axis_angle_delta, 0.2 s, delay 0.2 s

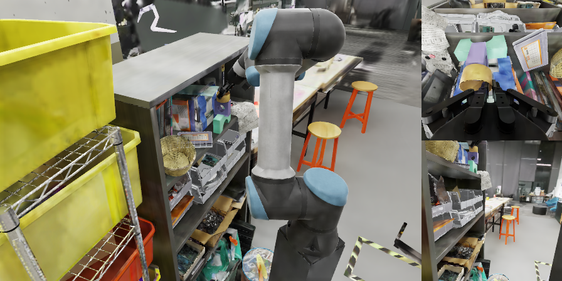R 695 -81 185, 48 31 -82, -54 84 0, 7. Camera -353 534 721, 74 -39 -54, -47 -88 0

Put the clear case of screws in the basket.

position: -0.8 -0.5 1.1; gripper: 2.6
